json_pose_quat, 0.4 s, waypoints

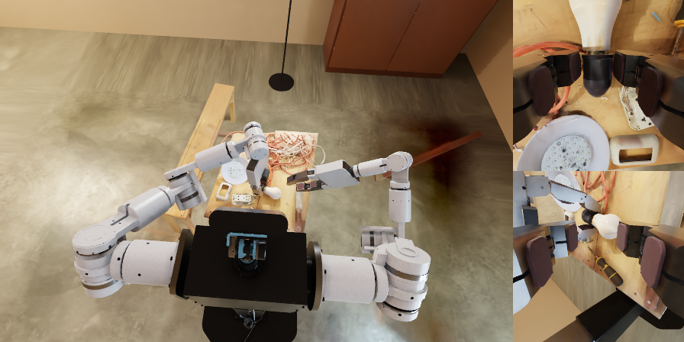R 458 -164 139, 8 74 -67, -2 -67 -74, 64. L 478 -19 30, -4 -11 -99, -95 33 0, 56. Camera -142 -23 1273, 50 3 -86, 8 -100 1
{"right": {"position": [0.458, -0.164, 0.139], "rotation": [0.405, -0.913, 0.028, -0.033], "gripper": 0.064}, "left": {"position": [0.478, -0.019, 0.030], "rotation": [0.048, 0.580, -0.813, 0.035], "gripper": 0.056}}

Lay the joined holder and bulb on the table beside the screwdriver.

{"right": {"position": [0.458, -0.165, 0.139], "rotation": [0.408, -0.912, 0.029, -0.033], "gripper": 0.062}, "left": {"position": [0.478, -0.018, 0.028], "rotation": [0.047, 0.581, -0.812, 0.032], "gripper": 0.033}}
